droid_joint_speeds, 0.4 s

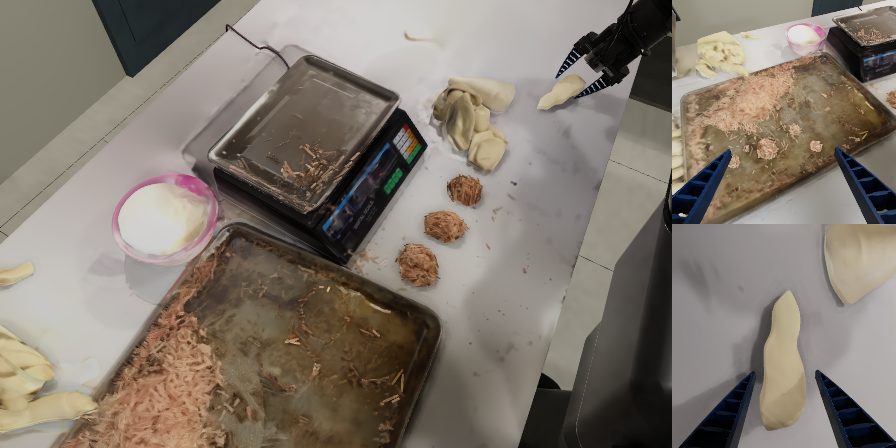R joints 58 -88 -43 -67 50 -67 -35, 207 -648 32, 36 15 -92, 90 -31 31, 59. L joints 44 59 90 -122 -56 -81 -68, 243 414 269, 75 -31 -58, -37 -93 1, 101. Camera 288 341 770, 24 -46 -86, -87 -48 2

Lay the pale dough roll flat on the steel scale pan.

[-0.04, 0.00, 0.08, 0.01, -0.01, 0.03, -0.02, 0.42, 0.00, 0.00, 0.00, 0.00, 0.00, 0.00, 0.00, 0.00]
